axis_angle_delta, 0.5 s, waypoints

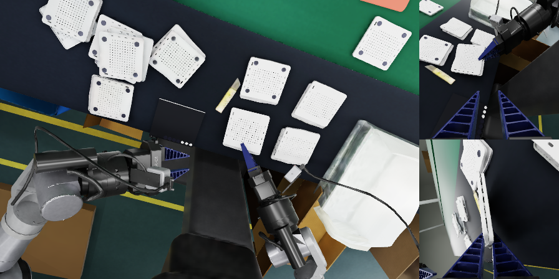R 202 -10 54, 58 57 -58, -42 -40 -82, 13. L 166 137 159, 7 -84 -53, -91 -27 31, 31. Camera 543 210 751, -45 -16 -88, 33 -95 1

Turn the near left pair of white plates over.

right position: -0.7 -0.8 -2.8; rotation: -0.78 0.63 0.06 1.8; gripper: 1.5
left position: 0.0 0.1 0.0; rotation: -0.82 0.42 -0.40 0.3; gripper: 3.2
